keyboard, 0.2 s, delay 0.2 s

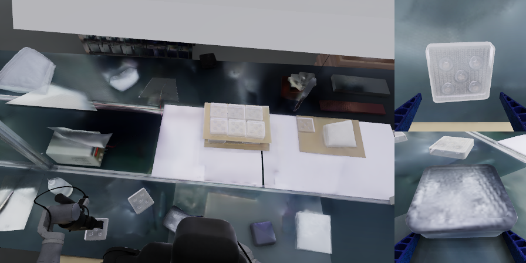R -46 1343 205, -78 40 49, 54 0 84, 103. L -487 1288 187, 9 100 0, 100 -9 3, 103. Camera 1352, 1 87 49, 100 -2 0

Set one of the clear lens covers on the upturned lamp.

R> d12 s8 L> f19
